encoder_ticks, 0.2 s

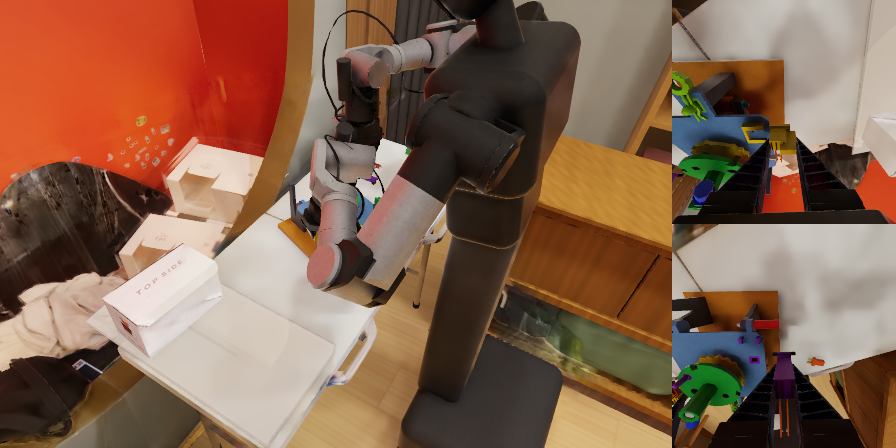R joints -64 -43 56 -104 -72 95 0, 318 -102 164, -2 1 -100, -34 -94 0, 22. L joints -20 44 -33 -134 34 96 -128, 300 154 135, 24 -8 -97, 35 94 0, 36. Camera -172 843 942, 38 -62 -68, -85 -53 0
1318,1561,2681,864,1228,3123,2046,22,1816,2549,1676,525,2435,3136,589,36

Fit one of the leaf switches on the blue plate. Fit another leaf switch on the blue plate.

1236,1643,2736,977,1208,3098,2060,0,1813,2552,1673,525,2436,3134,587,0
